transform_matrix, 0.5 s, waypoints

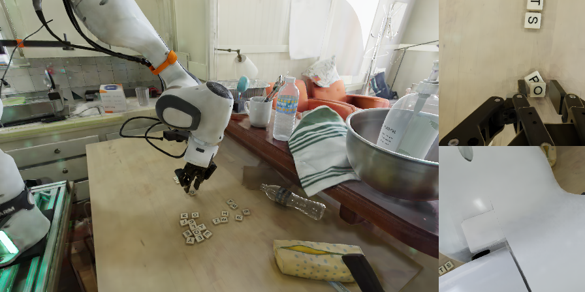R 469 -46 29, -16 25 -95, 98 18 -11, 32. Camera 300 -608 472, 38 81 -45, 91 -42 1
matrix: -0.148 0.977 -0.157 0.469 0.950 0.184 0.253 -0.046 0.276 -0.111 -0.955 0.029; gripper: 0.032

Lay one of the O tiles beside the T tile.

matrix: -0.149 0.976 -0.159 0.469 0.948 0.187 0.258 -0.044 0.282 -0.113 -0.953 0.019
